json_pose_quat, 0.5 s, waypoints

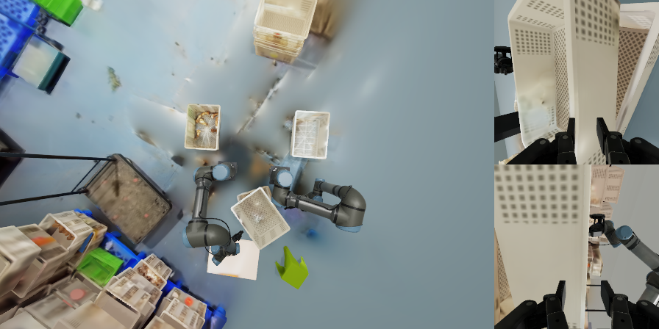R -301 -323 319, -50 87 0, 0 -1 100, 47. L -566 59 338, 50 -58 -65, -42 50 -76, 30. Camera 85 6 1641, -1 4 -100, 9 -100 -4
{"right": {"position": [-0.301, -0.323, 0.319], "rotation": [0.180, 0.183, -0.682, -0.685], "gripper": 0.047}, "left": {"position": [-0.566, 0.059, 0.338], "rotation": [0.147, -0.313, 0.853, -0.392], "gripper": 0.030}}

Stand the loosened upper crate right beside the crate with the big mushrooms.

{"right": {"position": [-0.313, -0.333, 0.338], "rotation": [0.161, 0.164, -0.688, -0.688], "gripper": 0.056}, "left": {"position": [-0.559, 0.050, 0.351], "rotation": [0.112, -0.327, 0.892, -0.292], "gripper": 0.047}}
